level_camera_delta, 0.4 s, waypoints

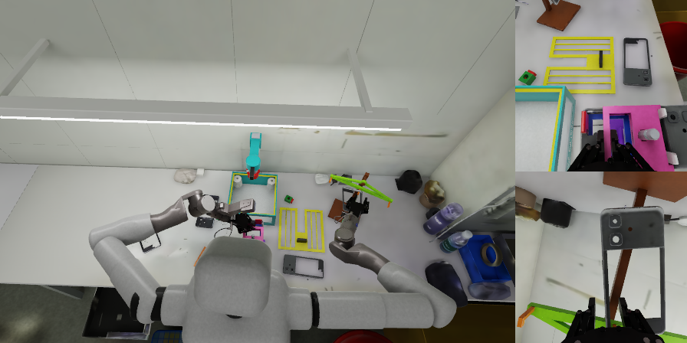R 450 1034 578, 51 25 82, -86 23 46, 32. L -6 1080 468, 71 71 -3, -4 0 -100, 8. Camera 1235, 1 82 57, 100 -1 0

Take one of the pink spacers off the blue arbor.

R500500500500500500501 L499479499499500500492
